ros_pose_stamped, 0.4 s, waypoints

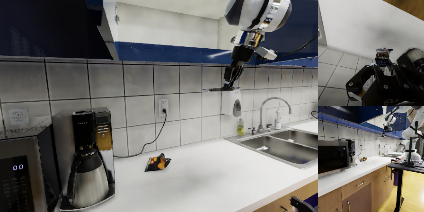R 467 -72 451, 36 12 -93, -36 93 -2, 28. Camera -42 468 465, 91 -38 -13, -39 -92 -3
pose: {position: {x: 0.4665, y: -0.0715, z: 0.4514}, orientation: {x: -0.182, y: 0.964, z: 0.025, w: 0.191}}
gripper: {position: 0.0282}

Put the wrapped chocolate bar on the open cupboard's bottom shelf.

pose: {position: {x: 0.4464, y: -0.0787, z: 0.6378}, orientation: {x: -0.065, y: 0.962, z: 0.018, w: 0.264}}
gripper: {position: 0.0000}
